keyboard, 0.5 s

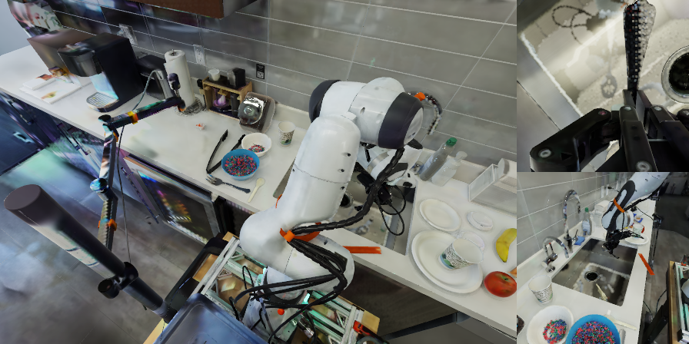R 485 870 569, -4 100 -2, -44 0 90, 10. Camera 1052, 0 76 65, 100 0 0

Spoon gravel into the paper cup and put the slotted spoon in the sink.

> a3 f86 w7 x10
